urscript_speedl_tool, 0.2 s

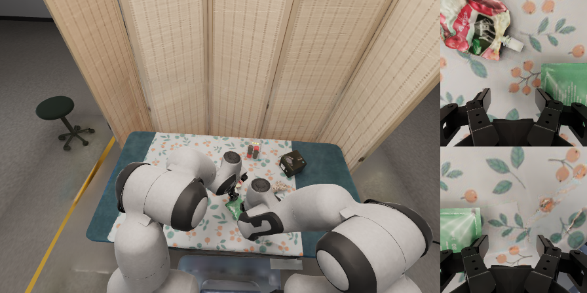R 176 1006 379, 2 100 -3, 62 -4 -78, 64. L 67 1002 518, -1 100 3, 63 3 -78, 60. Camera 1068, 2 77 64, 100 -3 0

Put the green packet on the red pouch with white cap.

speedl(in_tool([0.089, -0.144, 0.003, 0.00, 0.00, 0.00]), a=5) # right
rq_move(64) # right
speedl(in_tool([0.095, -0.142, 0.006, 0.00, 0.00, 0.00]), a=5) # left
rq_move(76) # left
